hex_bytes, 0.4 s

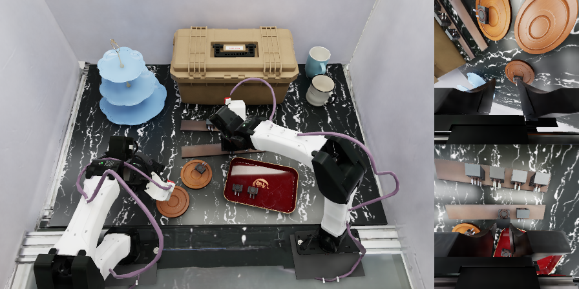R 54 871 493, -5 83 56, 100 0 9, 31. L -215 844 379, 39 86 32, -40 47 -79, 54. Camera 946, 0 87 49, 100 0 0

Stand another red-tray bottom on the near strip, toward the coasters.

82B80E8907E083A819C717F780F7FD7EC7EF80265F
